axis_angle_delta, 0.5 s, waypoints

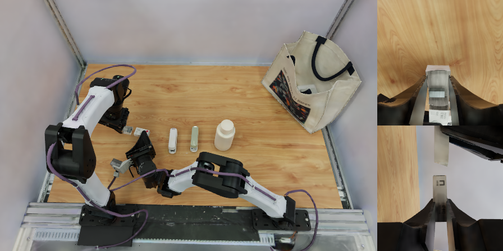R 276 199 115, 89 46 -2, 1 2 100, 15. L 304 288 127, 6 32 -95, 98 -20 -1, 27. Camera -174 10 970, 50 2 -86, 2 -100 -1

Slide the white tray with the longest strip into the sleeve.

right position: 0.0 0.0 0.0; gripper: 1.2
left position: 0.0 -0.7 -0.1; rotation: -0.69 -0.04 -0.73 1.2; gripper: 2.5
